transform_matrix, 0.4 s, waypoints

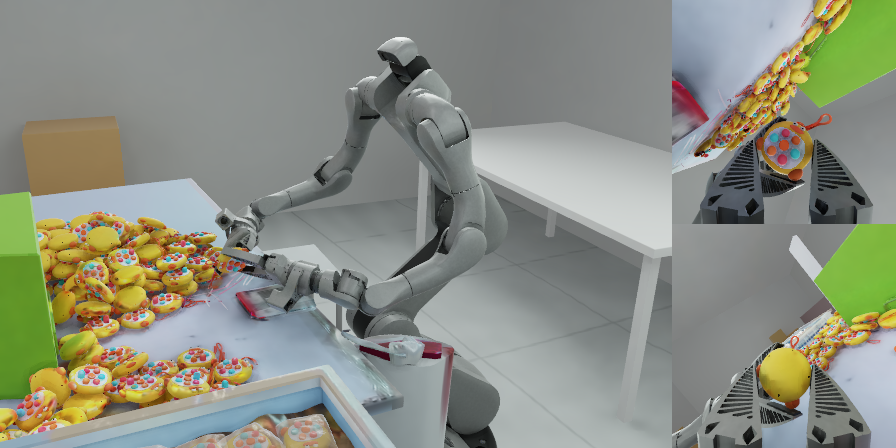R 500 41 168, 34 94 4, 75 -24 -62, 96. L 496 45 165, 67 -74 4, 48 49 73, 100. Base. Camera 823 1664 862, -33 -88 -34, -94 35 0
right matrix: 0.571 0.746 0.343 0.500 -0.244 -0.244 0.938 0.041 0.784 -0.619 0.043 0.168; gripper: 0.096
left matrix: 0.558 0.484 0.674 0.496 0.470 0.486 -0.737 0.045 -0.684 0.728 0.044 0.165; gripper: 0.100
base: 0.000 0.000 0.000

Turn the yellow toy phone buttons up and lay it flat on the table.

right matrix: 0.571 0.746 0.342 0.499 -0.244 -0.243 0.939 0.042 0.784 -0.620 0.043 0.168; gripper: 0.118
left matrix: 0.552 0.484 0.679 0.497 0.472 0.489 -0.733 0.045 -0.687 0.725 0.042 0.163; gripper: 0.094
